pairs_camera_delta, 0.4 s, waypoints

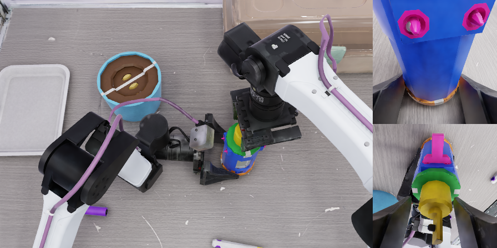R 113 14 759, 12 40 91, 18 89 -41, 63. L 107 76 882, 100 7 -5, -9 90 -42, 76. Camera 856, -4 -42 -90

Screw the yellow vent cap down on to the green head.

R: position x=+1 y=+4 z=+5 rotation rx=-0.8 ry=+0.7 rz=-0.1 grip=+1 | L: grip=-12
